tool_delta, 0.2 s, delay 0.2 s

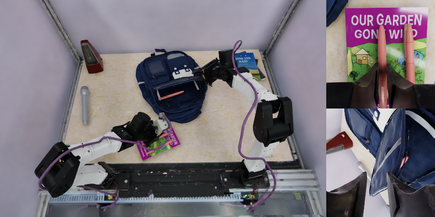R 134 800 618, -47 66 59, 41 75 -52, 29. L -63 921 349, 62 72 31, 42 3 -91, 11. Camera 978, -3 88 48, 100 4 0

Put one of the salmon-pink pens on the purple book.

R500500500500500500501 L494507502498501498489
